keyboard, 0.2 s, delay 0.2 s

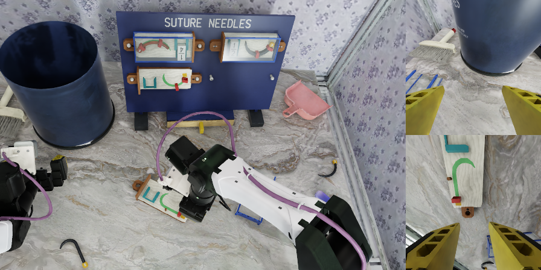R 72 775 265, -1 100 5, 44 -4 90, 45. L -342 780 364, -10 48 87, 99 -1 12, 93. Camera 841, 9 85 51, 99 -11 0

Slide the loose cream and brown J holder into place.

R> x1
